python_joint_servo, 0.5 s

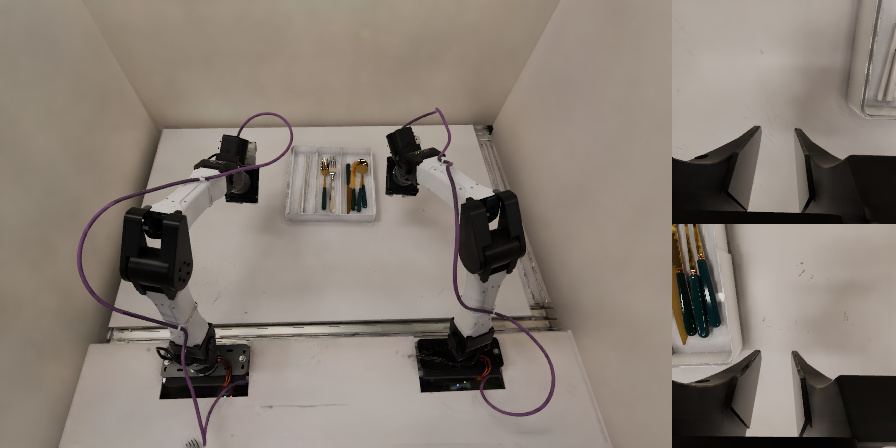R joints 18 109 84 -36 12 19, 428 -192 107, 51 -5 -86, -8 -100 1, 29. L joints -12 103 76 -32 -5 -8, 413 230 108, 52 -3 -86, -5 -100 0, 30. Camera -186 10 954, 52 -2 -86, -3 -100 1
right.servo_j([0.311, 1.907, 1.467, -0.633, 0.208, 0.339])
right.gripper.move(0.029)
left.servo_j([-0.209, 1.804, 1.323, -0.562, -0.081, -0.139])
left.gripper.move(0.030)

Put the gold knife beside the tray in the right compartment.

right.servo_j([0.269, 1.850, 1.398, -0.606, 0.160, 0.281])
right.gripper.move(0.030)
